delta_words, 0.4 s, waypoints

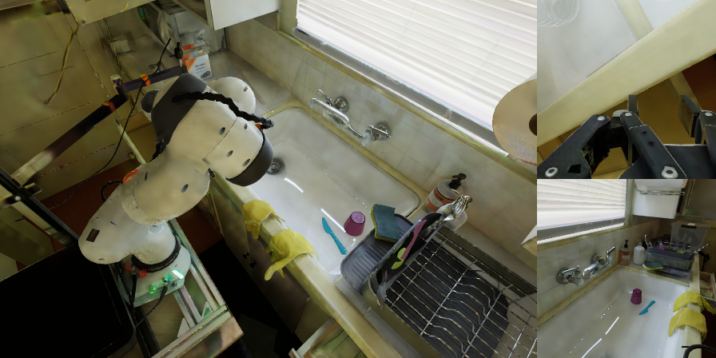R -316 769 795, 1 88 47, 6 47 -88, 43. Camera 1006, 0 79 61, 100 0 0

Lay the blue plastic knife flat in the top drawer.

R right 210 down 22 away 26 tipnear 3 cw 19 tipright 3 close 1
